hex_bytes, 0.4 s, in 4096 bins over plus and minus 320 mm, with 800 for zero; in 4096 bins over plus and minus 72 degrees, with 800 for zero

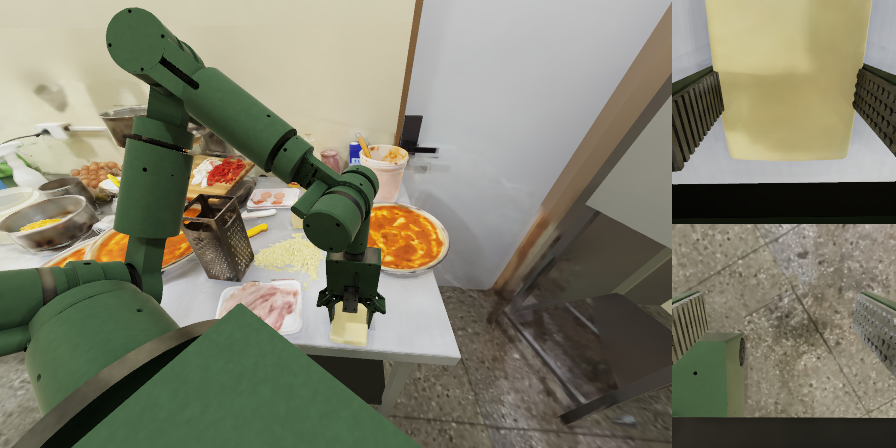R 540 589 -46, 18 95 24, 83 -1 -56, 85. L 28 494 274, 0 100 -1, -99 0 13, 72. Base. Head 35 38. Camera 504, 0 62 79, 100 1 0

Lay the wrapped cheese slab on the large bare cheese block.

8008008008008008000008008067DA7FC8017FE437800800800800800
